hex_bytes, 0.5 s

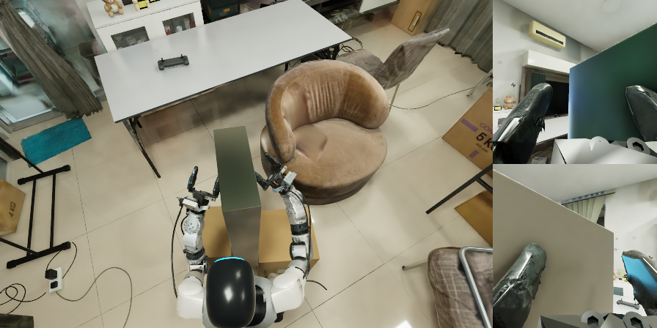R 29 719 476, -65 -62 44, 58 -4 81, 72. L -147 718 438, 27 -57 78, 95 0 -32, 74. Camera 1887, -2 83 55, 100 3 0

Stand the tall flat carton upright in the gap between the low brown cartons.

8038197ED7F08077F40007EE7C87EC8307F3808000
